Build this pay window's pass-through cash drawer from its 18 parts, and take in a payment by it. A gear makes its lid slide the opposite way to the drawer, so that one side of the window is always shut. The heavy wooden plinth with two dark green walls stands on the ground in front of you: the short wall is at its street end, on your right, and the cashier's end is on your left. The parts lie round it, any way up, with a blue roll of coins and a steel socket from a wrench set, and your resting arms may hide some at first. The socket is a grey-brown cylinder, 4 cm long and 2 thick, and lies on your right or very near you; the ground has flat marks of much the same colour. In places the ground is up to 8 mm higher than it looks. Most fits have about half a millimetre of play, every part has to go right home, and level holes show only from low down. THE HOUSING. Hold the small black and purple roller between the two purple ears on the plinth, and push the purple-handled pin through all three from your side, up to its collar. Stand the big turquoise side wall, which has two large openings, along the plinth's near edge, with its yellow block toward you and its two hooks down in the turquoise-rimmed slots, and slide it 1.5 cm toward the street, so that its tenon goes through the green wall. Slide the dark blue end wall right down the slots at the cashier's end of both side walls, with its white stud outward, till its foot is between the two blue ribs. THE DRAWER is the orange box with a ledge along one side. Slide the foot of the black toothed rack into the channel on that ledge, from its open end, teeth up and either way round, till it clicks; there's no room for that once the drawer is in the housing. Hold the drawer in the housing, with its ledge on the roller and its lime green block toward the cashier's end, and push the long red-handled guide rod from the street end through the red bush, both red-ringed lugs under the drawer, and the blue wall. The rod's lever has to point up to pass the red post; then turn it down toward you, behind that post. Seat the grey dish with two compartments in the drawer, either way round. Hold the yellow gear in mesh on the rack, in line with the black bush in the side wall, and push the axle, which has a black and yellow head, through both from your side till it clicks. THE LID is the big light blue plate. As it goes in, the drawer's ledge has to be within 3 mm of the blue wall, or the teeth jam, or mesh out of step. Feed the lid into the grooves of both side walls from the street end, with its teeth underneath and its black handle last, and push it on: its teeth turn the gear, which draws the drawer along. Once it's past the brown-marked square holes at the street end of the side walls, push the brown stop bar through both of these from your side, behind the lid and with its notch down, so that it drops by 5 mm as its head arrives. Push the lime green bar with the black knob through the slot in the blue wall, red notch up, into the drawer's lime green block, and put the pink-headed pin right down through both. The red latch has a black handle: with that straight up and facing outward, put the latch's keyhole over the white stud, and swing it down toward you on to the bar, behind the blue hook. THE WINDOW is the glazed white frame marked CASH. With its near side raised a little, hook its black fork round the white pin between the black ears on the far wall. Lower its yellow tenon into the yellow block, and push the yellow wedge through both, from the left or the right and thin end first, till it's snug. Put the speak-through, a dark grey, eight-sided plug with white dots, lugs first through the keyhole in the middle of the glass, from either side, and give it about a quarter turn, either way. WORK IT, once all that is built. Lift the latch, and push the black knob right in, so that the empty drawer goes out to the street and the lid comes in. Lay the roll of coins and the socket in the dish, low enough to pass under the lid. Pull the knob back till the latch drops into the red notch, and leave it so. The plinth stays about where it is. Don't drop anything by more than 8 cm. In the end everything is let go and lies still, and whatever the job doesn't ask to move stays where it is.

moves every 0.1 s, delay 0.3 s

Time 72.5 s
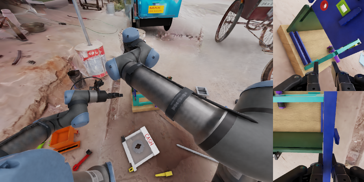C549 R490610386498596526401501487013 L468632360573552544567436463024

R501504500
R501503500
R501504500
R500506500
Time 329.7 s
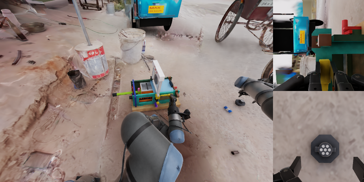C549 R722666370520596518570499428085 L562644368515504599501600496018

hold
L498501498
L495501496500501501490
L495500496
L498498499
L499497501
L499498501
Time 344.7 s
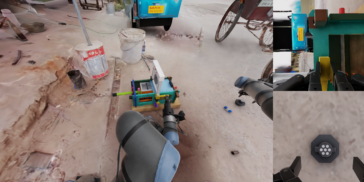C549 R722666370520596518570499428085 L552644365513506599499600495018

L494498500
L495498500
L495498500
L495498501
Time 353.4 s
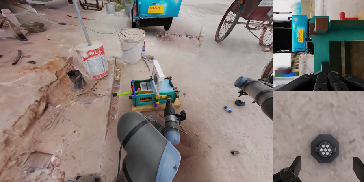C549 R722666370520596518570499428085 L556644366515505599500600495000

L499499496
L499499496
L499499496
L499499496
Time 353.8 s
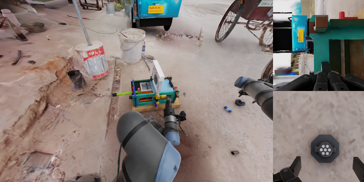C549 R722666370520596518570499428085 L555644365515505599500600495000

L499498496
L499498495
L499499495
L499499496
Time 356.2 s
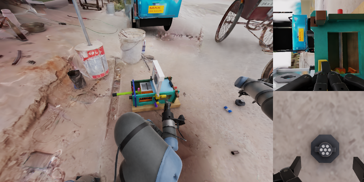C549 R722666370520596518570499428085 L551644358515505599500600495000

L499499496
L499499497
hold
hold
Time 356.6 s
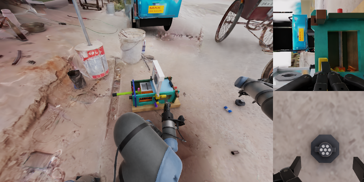C549 R722666370520596518570499428085 L550644357515505599500600495000

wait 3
L500500498
L499500497
L498500497
L498500497
L498500497
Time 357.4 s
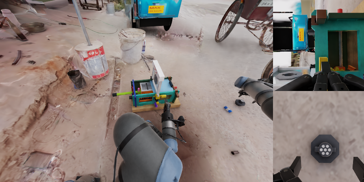C549 R722666370520596518570499428085 L550644356515505599500600495000

L498500496
L498499497
L498499497
L498500497
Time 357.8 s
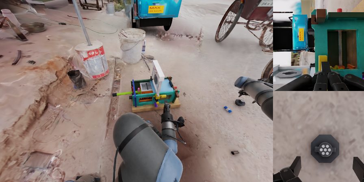C549 R722666370520596518570499428085 L549644355515505599500600495000

L498500496
L498500496
L498500497
L498500497
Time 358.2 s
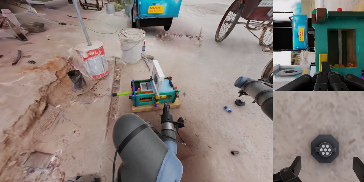C549 R722666370520596518570499428085 L548644353515505599500600495000

L498500497
L498499497
L498500497
L498500497
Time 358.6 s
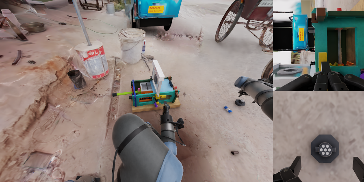C549 R722666370520596518570499428085 L548644352515505599500600495000

L498500496
L498500497
L498499497
L498500497
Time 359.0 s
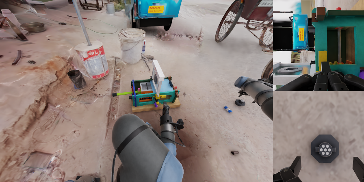C549 R722666370520596518570499428085 L547643351515505599500600495000

L498500496
L499500499
L500500502
L501500504
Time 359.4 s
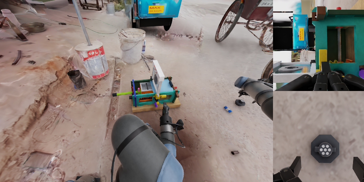C549 R722666370520596518570499428085 L546643350515505599500600495000

L501500505
L502501505
L501502505
L501502504
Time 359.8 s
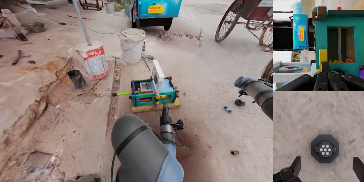C549 R722666370520596518570499428085 L546643350515505599500600495000

L501502504
L502502504
L501503505
L501503505
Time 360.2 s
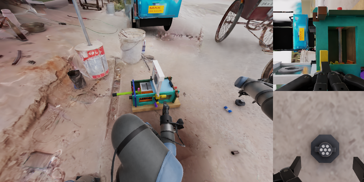C549 R722666370520596518570499428085 L547643351515505599500600495000

L501503505
L501502505
L501502505
L501502505
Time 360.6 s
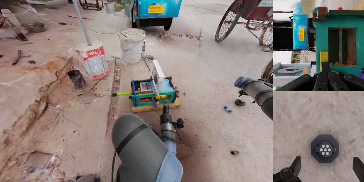C549 R722666370520596518570499428085 L547643353515505599500600495000

L501502504
L500502503
L500502502
L500502502
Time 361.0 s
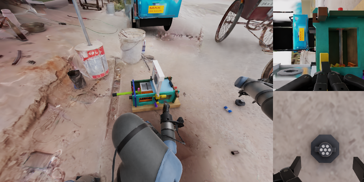C549 R722666370520596518570499428085 L548643354515505599500600495000

L500503501
L500502501
hold
hold
hold
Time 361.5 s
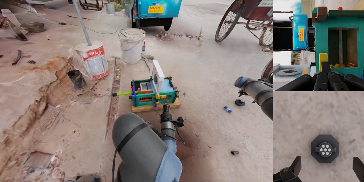C549 R722666370520596518570499428085 L548643355515505599500600495000

L500500501
L501500502
L501500504
L502501504
L501501504
L502501503
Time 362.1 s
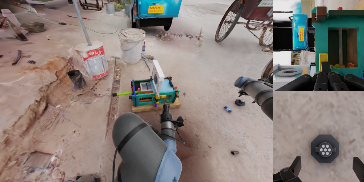C549 R722666370520596518570499428085 L548643355515505599500600495000

L501500503
L502500503
L501500504
L502500504
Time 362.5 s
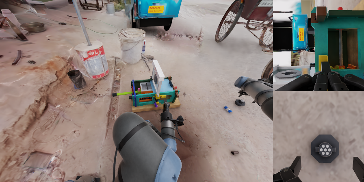C549 R722666370520596518570499428085 L549644357515505599500600495000

L501500504
L501500503
L501501503
L502501503
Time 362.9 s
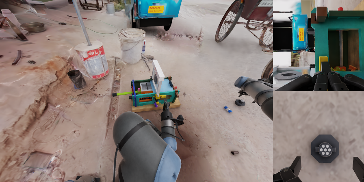C549 R722666370520596518570499428085 L549644358515505599500600495000

L502500504
L501500504
L501500504
L501501503
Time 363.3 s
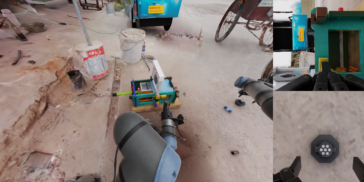C549 R722666370520596518570499428085 L550644359515505599500600495000

L502500503
L501500503
L502500504
L501501504
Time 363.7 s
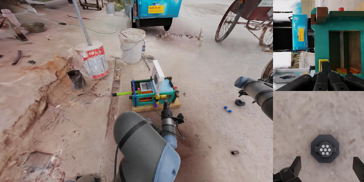C549 R722666370520596518570499428085 L550644360515505599500600495000

L502501504
L501500503
L501500503
L501500503
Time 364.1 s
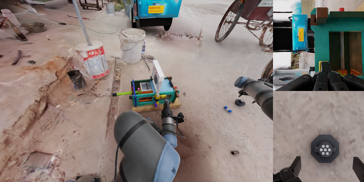C549 R722666370520596518570499428085 L551644362515505599500600495000

L502500504
L502500504
L501501504
L501501503
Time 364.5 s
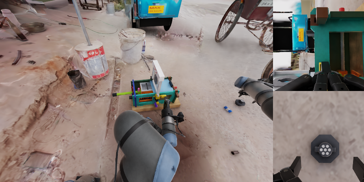C549 R722666370520596518570499428085 L551644363515505599500600495000

L501500504
L501500504
L500500500
L500500500
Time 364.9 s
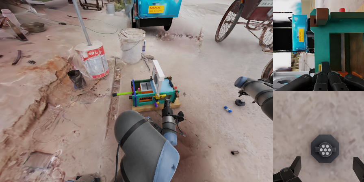C549 R722666370520596518570499428085 L552644364515505599500600495000

L499500499
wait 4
L501499498
L502500496
L507499497
L513499499
L514500502
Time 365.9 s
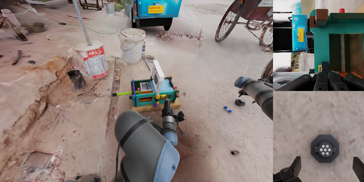C549 R722666370520596518570499428085 L552644364515505599500600495000

L511501503
L505500506
L501500508
L498500507
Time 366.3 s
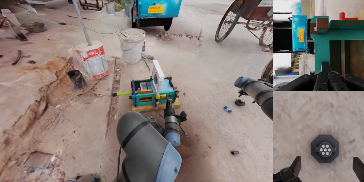C549 R722666370520596518570499428085 L556644364515505599500600495000

L498501505
L499500501
hold
hold
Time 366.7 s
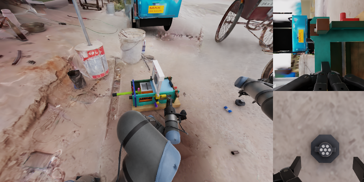C549 R722666370520596518570499428085 L556644367515505599500600495000

hold
L498499500
L497499500
L496499500
L497499499
L496498499
L496498499
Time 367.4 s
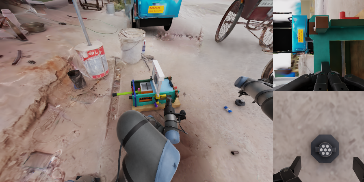C549 R722666370520596518570499428085 L555644367515506599500600494000

L496498500
L496498500
L495498501
L494498501
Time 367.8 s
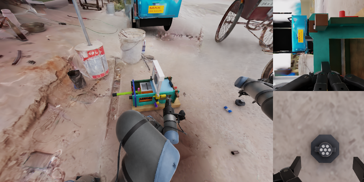C549 R722666370520596518570499428085 L554645366515506599500600494000

L500500500500500500500
hold
hold
hold
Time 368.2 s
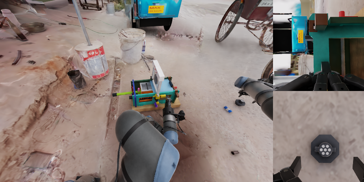C549 R722666370520596518570499428085 L554645366516506599500600494000

hold
R499499501500511501500 L503500484
R498499502500521502500 L506499468500499500500
R498498504499532501500 L506499461
R497499504499536501500 L502497465
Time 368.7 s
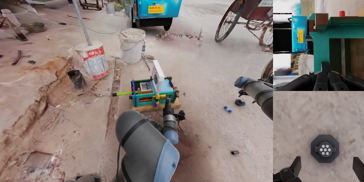C549 R722666370520596517569499427085 L554645366515506599499600494000

R497497504500538500500 L500498480
R496497504501537499500 L500498491
R497497503501530498500
R497498503500523498500
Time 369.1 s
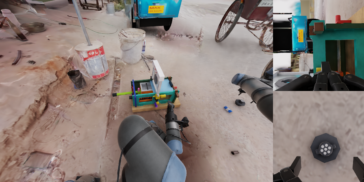C549 R721665371523597508535499406085 L556645354514506599499600494000

R499499501500512499500
R500500501500504499500
hold
hold
